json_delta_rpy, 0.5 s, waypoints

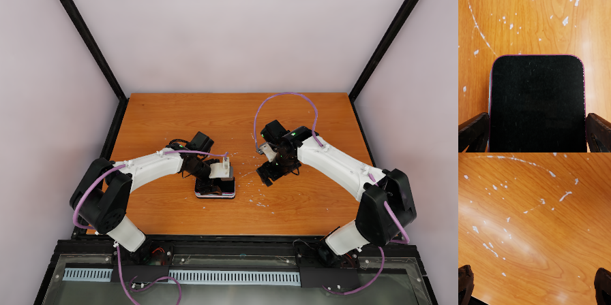R 249 -141 119, 10 7 -99, 56 -83 -1, 87. L 236 55 69, -3 -52 -86, -100 2 3, 71. Camera -115 2 857, 52 2 -85, 1 -100 -2

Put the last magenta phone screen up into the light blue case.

{"right": {"rotation": {"roll": -0.1, "pitch": 0.1, "yaw": 0.0}, "grip": 1.00}, "left": {"position": {"x": 5.8, "y": 1.7, "z": -5.8}, "rotation": {"roll": 1.1, "pitch": -0.9, "yaw": 1.5}, "grip": 0.68}}
